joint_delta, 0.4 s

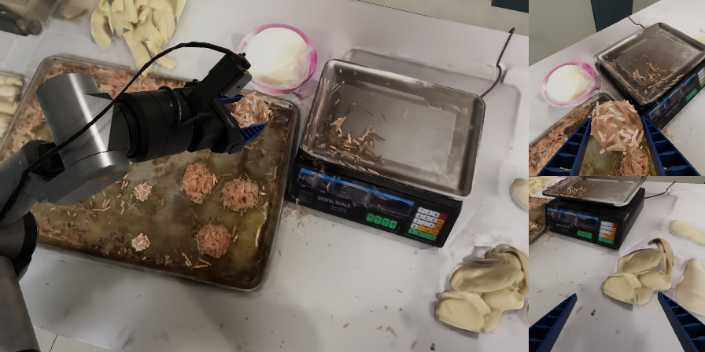R joints 51 -44 -70 -130 63 -66 52, 239 -408 142, 74 33 -58, 37 -93 -5, 101. L joints -65 61 -20 -110 -104 -73 -105, 504 93 241, 61 -52 -60, -65 -76 0, 60. Camera 204 -11 820, 32 8 -94, 25 -97 0

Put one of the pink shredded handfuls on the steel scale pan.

L478465473539483513498498
